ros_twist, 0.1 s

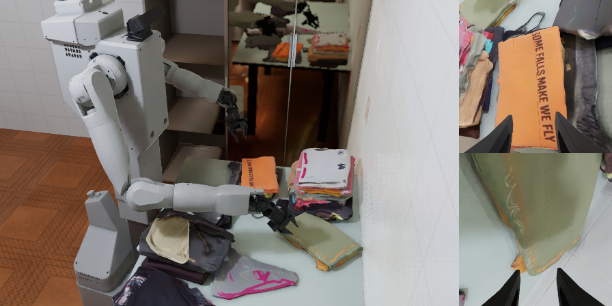R 756 -116 111, 61 29 -74, 48 60 64, 33. L 400 310 199, 50 -57 -65, -86 -25 -44, 38. Camera 962 -1461 1389, -27 78 -56, 94 33 0

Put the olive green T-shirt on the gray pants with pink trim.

right_twist: {linear: {x: 0.042, y: -0.034, z: -0.015}, angular: {x: 0.10, y: 0.00, z: 0.09}}
right_gripper: {position: 0.032}
left_twist: {linear: {x: 0.000, y: 0.000, z: 0.000}, angular: {x: 0.00, y: 0.00, z: 0.00}}
left_gripper: {position: 0.038}
